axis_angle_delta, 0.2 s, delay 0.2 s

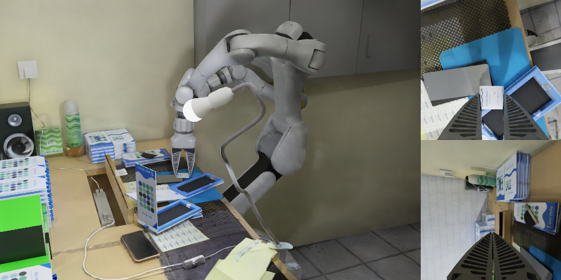R 434 -253 268, 92 0 -38, -38 0 -92, 0. L 474 19 47, 5 2 -100, -95 30 -4, 47. Camera 972 1679 820, -33 -88 -34, -94 35 0

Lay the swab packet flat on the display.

right position: 0.0 0.0 0.0; rotation: -0.02 -0.58 0.82 0.1
left position: 2.4 -1.7 0.3; rotation: 0.03 -0.05 -1.00 18.0; gripper: 4.3
